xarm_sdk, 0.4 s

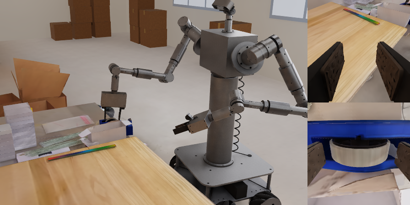R 569 -257 115, 12 -2 -99, -98 14 -12, 78. L 389 319 255, 72 -52 -46, -62 -79 -7, 35. Camera 980 1615 908, -32 -88 -34, -94 34 0
right.set_servo_cartesian([568.6, -256.6, 114.9, -173.2, 0.0, -98.4])
right.set_gripper_position(850)
left.set_servo_cartesian([389.0, 318.6, 254.7, -171.6, -62.5, -45.5])
left.set_gripper_position(379)

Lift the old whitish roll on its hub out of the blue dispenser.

right.set_servo_cartesian([570.0, -254.4, 109.0, -173.2, 0.0, -98.5])
left.set_servo_cartesian([390.8, 318.2, 256.6, -171.2, -62.7, -45.9])
left.set_gripper_position(367)
